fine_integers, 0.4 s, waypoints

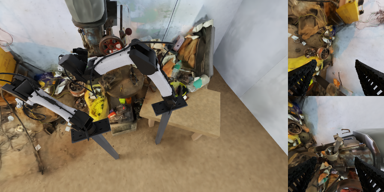R 338 184 710, 98 3 -21, 21 -35 91, 92. L 450 617 388, 81 28 -52, 54 2 84, 93. Camera -341 49 1240, 51 -18 -84, -33 -94 0
33751,18406,70978,16458,11697,13526,9180,45000,61720,38845,15276,18195,11443,9309

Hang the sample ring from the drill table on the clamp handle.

done
